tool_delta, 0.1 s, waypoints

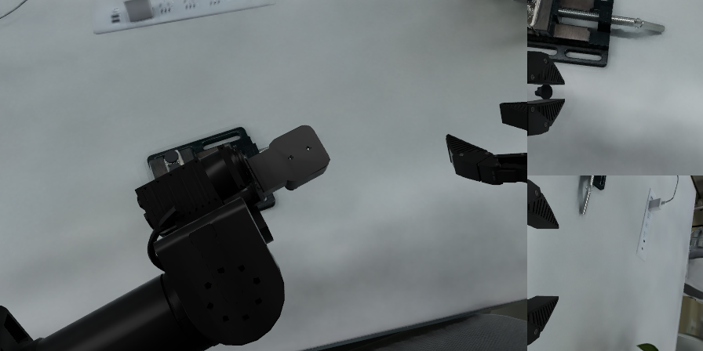R 260 637 402, -41 60 68, 85 -1 53, 80. L -22 714 288, 7 97 22, 45 16 -88, 18. Camera 780, 0 88 47, 100 0 0

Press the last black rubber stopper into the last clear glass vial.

R503492504499500500488 L500497496504503496493
